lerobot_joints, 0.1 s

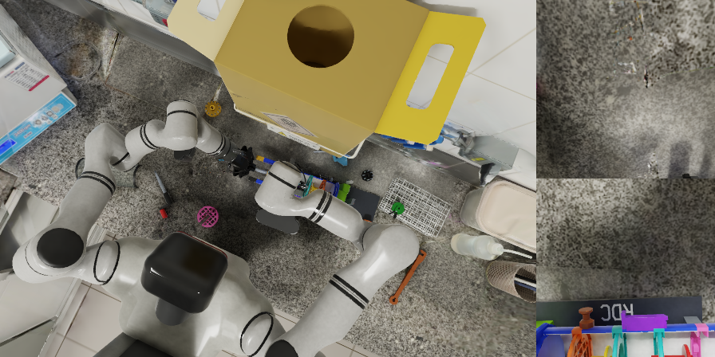R joints 76 83 -131 -99 -103 -95 79, 320 -106 76, 15 -8 -99, -6 99 -9, 0. L joints -54 -105 98 94 118 102 -333, 313 14 66, 3 -38 -93, 100 8 0, 7. Camera 216 -84 933, 10 4 -99, 41 -91 0
{"right_j1.pos": 76.5, "right_j2.pos": 83.4, "right_j3.pos": -131.2, "right_j4.pos": -98.7, "right_j5.pos": -103.2, "right_j6.pos": -95.1, "right_j7.pos": 78.7, "right_grip.pos": 0, "left_j1.pos": -53.7, "left_j2.pos": -104.8, "left_j3.pos": 98.4, "left_j4.pos": 94.1, "left_j5.pos": 117.5, "left_j6.pos": 102.0, "left_j7.pos": -333.3, "left_grip.pos": 11}

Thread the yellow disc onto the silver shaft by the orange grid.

{"right_j1.pos": 76.5, "right_j2.pos": 83.4, "right_j3.pos": -131.2, "right_j4.pos": -98.6, "right_j5.pos": -103.2, "right_j6.pos": -95.1, "right_j7.pos": 78.7, "right_grip.pos": 0, "left_j1.pos": -55.0, "left_j2.pos": -105.8, "left_j3.pos": 98.8, "left_j4.pos": 93.1, "left_j5.pos": 118.3, "left_j6.pos": 101.3, "left_j7.pos": -334.1, "left_grip.pos": 0}
